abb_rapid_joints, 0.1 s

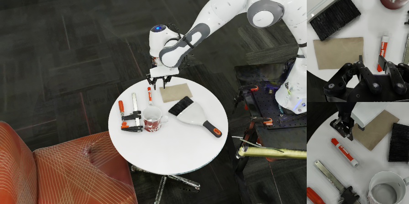R joints -15 43 -2 -99 13 140 58, 630 -171 72, -1 12 -99, 100 9 0, 45. Camera 758 829 1173, -6 -63 -77, -99 10 -1
MoveAbsJ [-14.8,43.1,-2.1,-99.1,12.8,139.6,57.6], vmax, fine, tool0;
g_MoveTo 44.7;

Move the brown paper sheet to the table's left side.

MoveAbsJ [-10.4,38.9,-5.6,-106.6,8.2,145.3,60.0], vmax, fine, tool0;
g_MoveTo 45.0;
